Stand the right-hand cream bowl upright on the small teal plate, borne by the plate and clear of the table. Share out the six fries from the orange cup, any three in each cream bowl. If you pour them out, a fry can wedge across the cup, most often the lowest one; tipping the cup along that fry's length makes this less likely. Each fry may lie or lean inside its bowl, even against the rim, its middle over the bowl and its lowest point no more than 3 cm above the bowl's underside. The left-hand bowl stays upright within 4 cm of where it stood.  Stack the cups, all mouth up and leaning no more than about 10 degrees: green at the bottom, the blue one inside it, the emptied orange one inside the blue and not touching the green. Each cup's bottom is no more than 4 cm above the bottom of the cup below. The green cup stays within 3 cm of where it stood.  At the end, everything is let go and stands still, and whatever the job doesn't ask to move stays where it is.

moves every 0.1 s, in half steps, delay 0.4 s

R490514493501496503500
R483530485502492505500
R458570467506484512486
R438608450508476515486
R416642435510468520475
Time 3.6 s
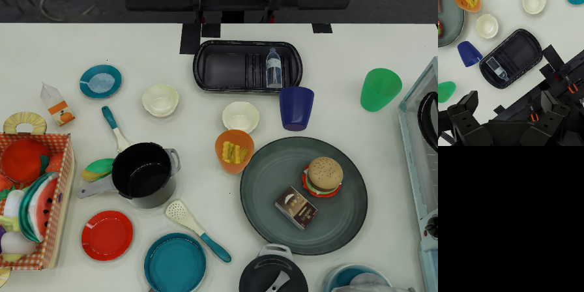C562 R518602401502600501425501566085

R403666424513462524476
R397678419514458527477
R393686417515456529479
R393686417515456529478
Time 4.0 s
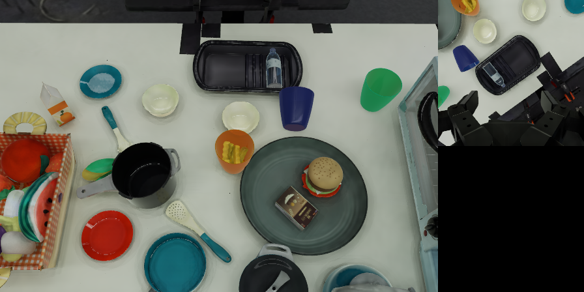C562 R512610396497600503421496561072

R395686418514456527478
R406670428513462524481
R415654437512466521481
R436620454509474518491
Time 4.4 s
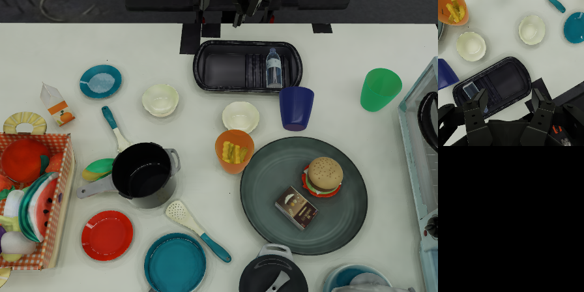C562 R499631385485599506413484546050

R451592468509480513492
R469562481506486510500
R482538491505492504500
R492524498
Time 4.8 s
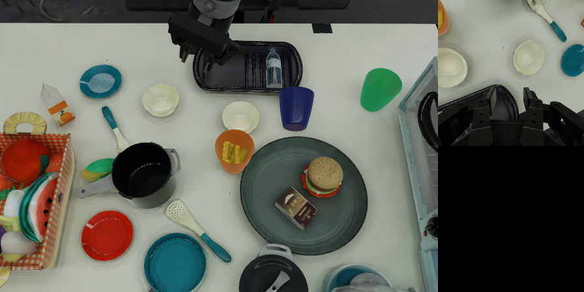C562 R488650375474596507409473531031

R498514504
R500510504
R502508505
R502506505
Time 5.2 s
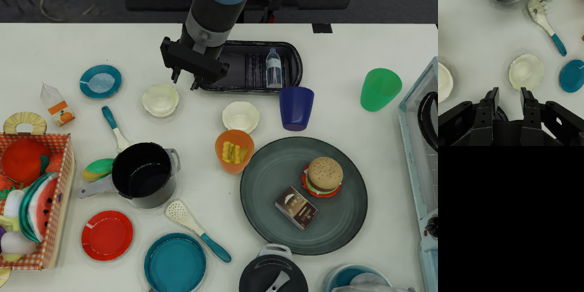C562 R484657373470595508408469525031

R500504504
hold
hold
hold
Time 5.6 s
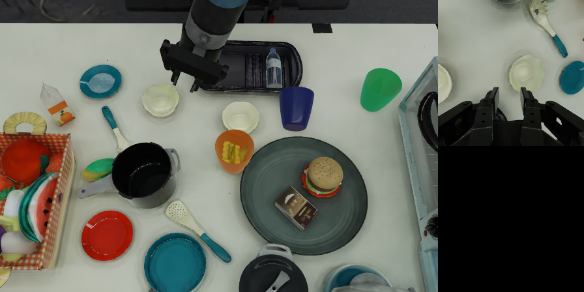C562 R484658373470595508408469525031

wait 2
R495512497
R491526496
R482550491
R475572488
R472578489
R473580491
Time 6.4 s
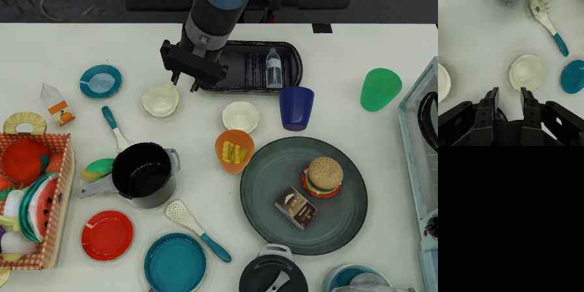C562 R484659373470595508408469525031

R478572496
R480562499
R486548502
R488534501
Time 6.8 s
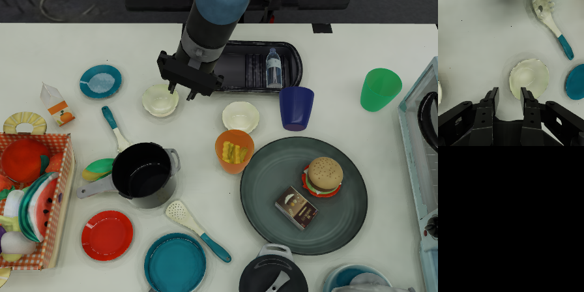C562 R481667372470595508408469525031

R493522501500500500470
R496514500500500500470
R498508499500500500470
R498506499
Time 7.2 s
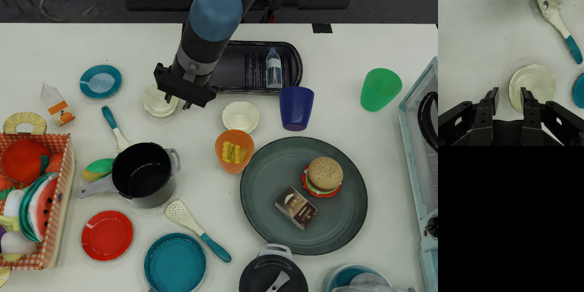C562 R478674372470595508408469525031

R501504498500500500485
hold
hold
hold
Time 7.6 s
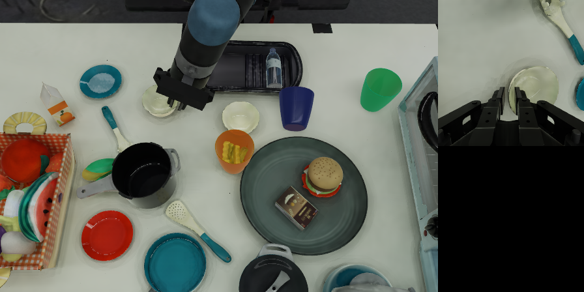C562 R478675372470595509408469525004

hold
R501482498
R501464498
R486440506
R467420513
R422430533
R381446554
R344468569
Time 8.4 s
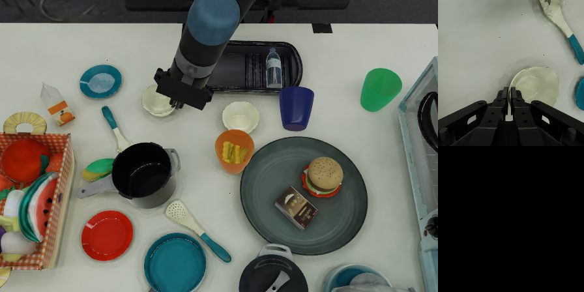C562 R478673372470595509408469524004

R322484583
R320496584
R324504584
R368512563
